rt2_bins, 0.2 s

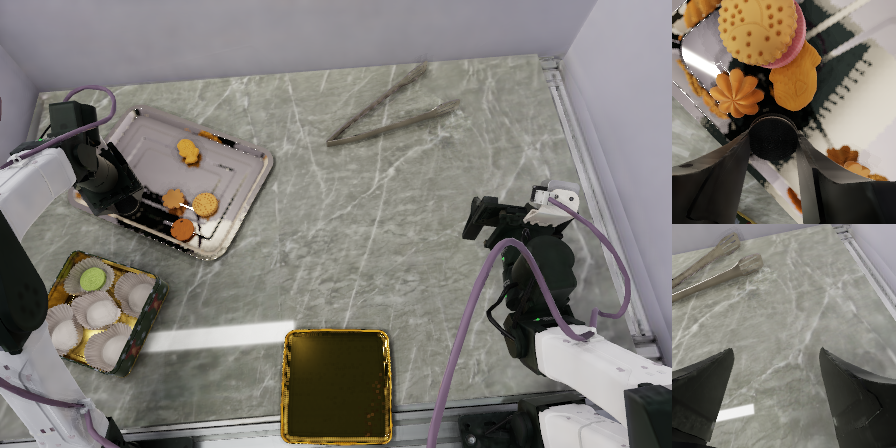R 344 -317 118, 97 -16 -18, -18 -98 -8, 83. L 459 363 20, 32 19 -93, 51 -86 0, 45. Camera 47 -30 790, 39 -1 -92, -7 -100 -2

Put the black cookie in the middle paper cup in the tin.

0 128 128 128 128 128 128 0 115 129 159 133 113 113 255
